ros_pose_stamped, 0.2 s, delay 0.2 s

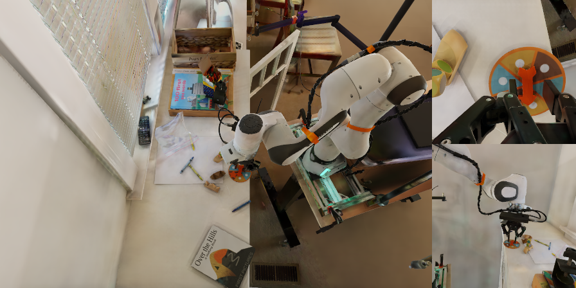R 436 8 30, 0 -1 -100, -77 64 -1, 35. Camera 657 392 1080, -13 -44 -89, -96 29 0
pose: {position: {x: 0.4363, y: 0.0085, z: 0.0301}, orientation: {x: 0.427, y: -0.904, z: 0.003, w: 0.000}}
gripper: {position: 0.0348}

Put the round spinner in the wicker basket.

pose: {position: {x: 0.4386, y: 0.0109, z: 0.0171}, orientation: {x: 0.428, y: -0.904, z: 0.000, w: 0.001}}
gripper: {position: 0.0344}
